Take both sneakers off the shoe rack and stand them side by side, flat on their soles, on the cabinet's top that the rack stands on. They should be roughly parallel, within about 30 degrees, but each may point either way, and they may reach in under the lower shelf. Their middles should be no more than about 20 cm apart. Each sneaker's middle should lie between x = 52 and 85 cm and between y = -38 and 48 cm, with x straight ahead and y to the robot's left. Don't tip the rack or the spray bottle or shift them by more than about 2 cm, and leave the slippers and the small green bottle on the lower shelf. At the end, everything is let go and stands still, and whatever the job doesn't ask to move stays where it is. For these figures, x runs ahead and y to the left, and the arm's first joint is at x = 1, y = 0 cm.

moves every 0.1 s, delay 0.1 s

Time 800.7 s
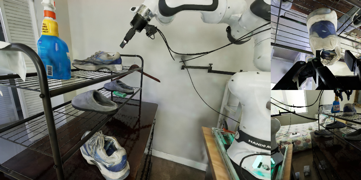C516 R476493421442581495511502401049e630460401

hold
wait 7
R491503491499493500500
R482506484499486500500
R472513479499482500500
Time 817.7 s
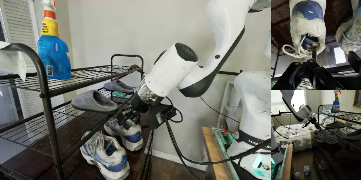C516 R489566356455580539433498426071e608446354

R523464496502500497518
R516482500502500496508
R511496502502501496500
R507503503501501495500
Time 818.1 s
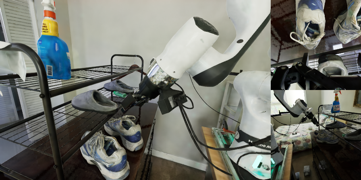C516 R494556355454579540433498426089e620445355

R504504502501501496500
R503503501501501496500
R501502501501500497500
hold
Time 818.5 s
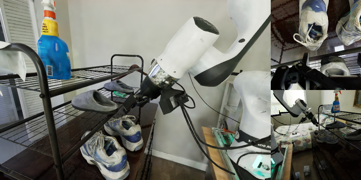C516 R496557355456580540432500426088e621444356

R498500500
R497500500
R497500500
R497500500
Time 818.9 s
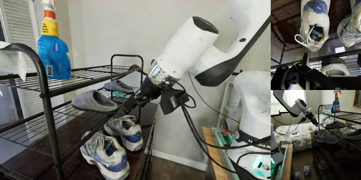C516 R496557355457581540433501426088e621444355

R497500500
R497500500
R497500500
hold
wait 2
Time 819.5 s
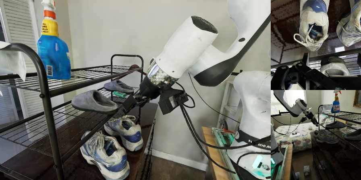C516 R495557355457581540433501426088e620445355

hold
hold
hold
hold
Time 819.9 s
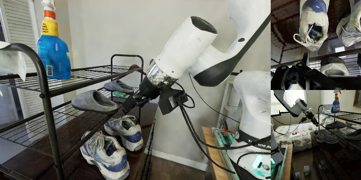C516 R495557355457581540433501426088e620445355

hold
hold
hold
hold
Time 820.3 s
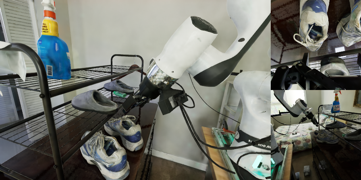C516 R495557355457581540433501426088e620445355

hold
hold
hold
hold
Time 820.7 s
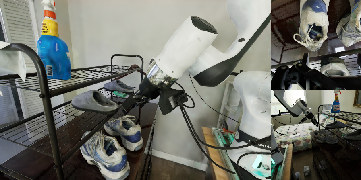C516 R495557355457581540433501426088e620445355

done
